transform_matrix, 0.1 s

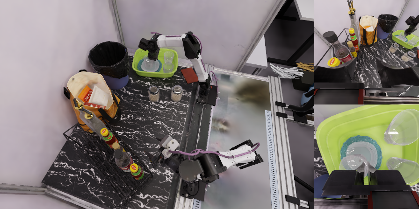R 438 -445 99, 10 -60 -79, -99 -2 -10, 7. L 213 281 344, 91 -41 -9, -41 -91 1, 69. Camera 142 451 972, 15 -49 -86, -96 -28 0
right matrix: -0.047 -0.994 0.096 0.438 -0.799 -0.020 -0.601 -0.445 0.600 -0.105 -0.793 0.099; gripper: 0.007
left matrix: 0.089 -0.413 0.906 0.213 -0.030 -0.911 -0.412 0.281 0.996 0.009 -0.094 0.344; gripper: 0.069

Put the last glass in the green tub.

right matrix: -0.039 -0.998 0.056 0.431 -0.786 -0.004 -0.618 -0.449 0.617 -0.068 -0.784 0.088; gripper: 0.000
left matrix: 0.089 -0.413 0.906 0.213 -0.030 -0.911 -0.412 0.281 0.996 0.010 -0.094 0.344; gripper: 0.070
